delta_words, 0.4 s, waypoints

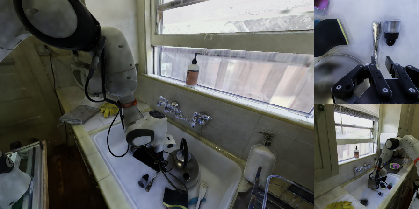R 2 600 400, -1 100 -2, -84 0 54, 29. Camera 501, 1 46 89, 100 -2 0

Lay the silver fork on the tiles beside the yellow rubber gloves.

R right 7 down 59 away 4 tipright 1 close 1
